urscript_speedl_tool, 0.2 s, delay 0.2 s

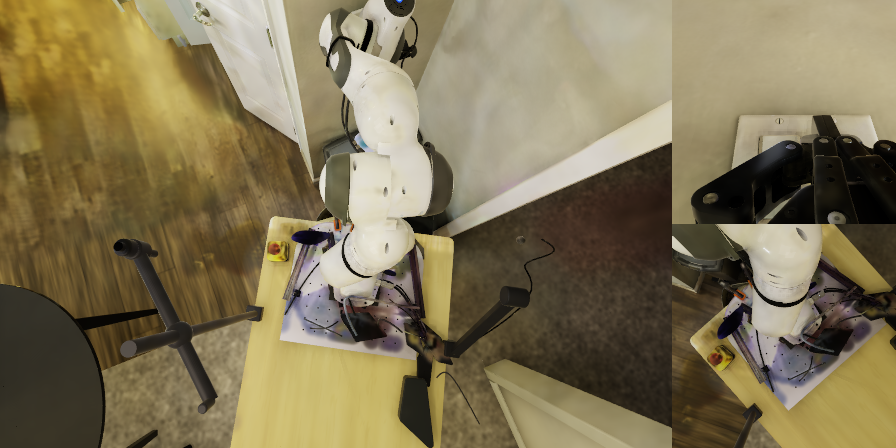R 65 891 738, -18 87 45, -93 -1 -37, 0. Camera 1208, 0 98 19, 100 0 0

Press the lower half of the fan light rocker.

speedl(in_tool([-0.002, -0.027, 0.001, 0.00, 0.00, 0.00]), a=5)
rq_move(255)
